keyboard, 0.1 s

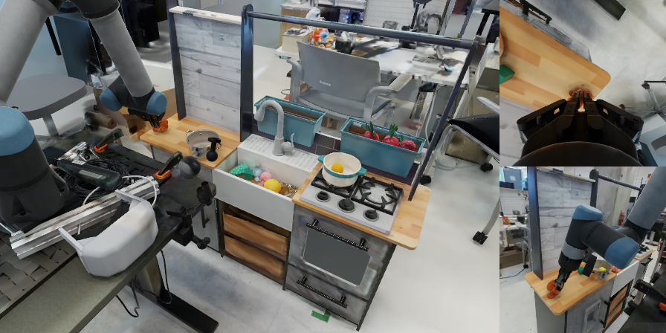R -393 701 1190, 6 96 28, -100 5 2, 7. Camera 758, 0 62 79, 100 0 0

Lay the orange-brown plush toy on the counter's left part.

> z19
